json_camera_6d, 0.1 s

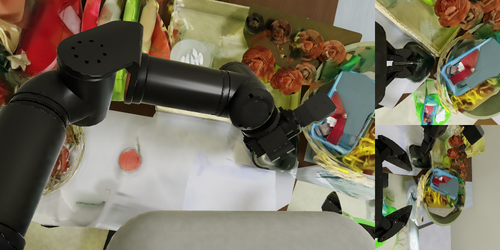R 356 153 742, 18 -47 86, 96 28 -5, 92. L 223 50 864, 32 14 94, 47 83 -29, 1. Camera 955, 0 -20 -98
{"right": {"position": [0.356, 0.153, 0.742], "rotation": [0.220, -0.835, -0.505, 0.959, 0.281, -0.047], "gripper": 0.092}, "left": {"position": [0.223, 0.050, 0.864], "rotation": [0.823, -0.534, -0.197, 0.472, 0.833, -0.289], "gripper": 0.001}}

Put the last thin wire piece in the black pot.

{"right": {"position": [0.356, 0.153, 0.742], "rotation": [0.220, -0.834, -0.506, 0.958, 0.282, -0.048], "gripper": 0.092}, "left": {"position": [0.225, 0.058, 0.898], "rotation": [0.825, -0.534, -0.186, 0.474, 0.832, -0.288], "gripper": 0.000}}
